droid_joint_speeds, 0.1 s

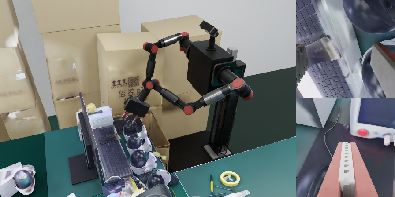R joints -6 103 97 67 13 -34 -15, 593 -132 95, 75 14 -65, 18 -98 0, 0. L joints -138 -112 135 -63 -2 89 60, 601 71 216, 46 -9 -88, -83 32 -46, 51. Camera 957 1411 1335, -28 -78 -56, -94 34 0

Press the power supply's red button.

[-0.43, -0.02, -0.08, -0.69, 0.08, 0.25, -0.07, 1.00, 0.22, -0.17, -0.35, 0.11, 0.70, -0.35, -1.72, 0.18]
